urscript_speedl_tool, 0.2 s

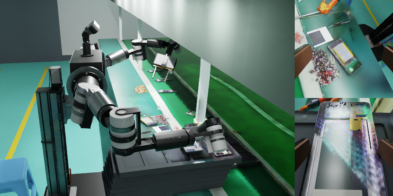R 186 666 1277, -17 64 75, 98 0 22, 73. L 78 599 2016, -33 71 -62, -94 -24 23, 74. Camera 878, 0 34 94, 100 0 0

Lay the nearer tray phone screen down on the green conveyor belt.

speedl(in_tool([0.114, -0.052, -0.053, 0.00, 0.00, 0.00]), a=5) # right
rq_move(56) # right
speedl(in_tool([0.000, 0.000, 0.000, 0.00, 0.00, 0.00]), a=5) # left
rq_move(0) # left
